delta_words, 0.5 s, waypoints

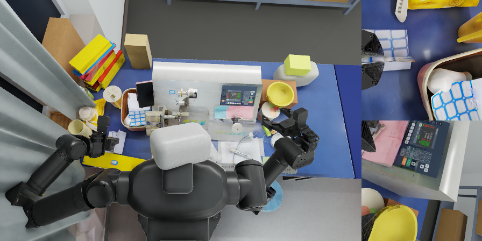R 439 1084 407, -31 58 75, 93 1 37, 92. L -341 1199 295, 6 93 36, 98 0 -18, 9. Camera 1297, 0 95 32, 100 0 0

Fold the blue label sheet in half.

L left 33 down 15 away 7 ccw 1 close 9
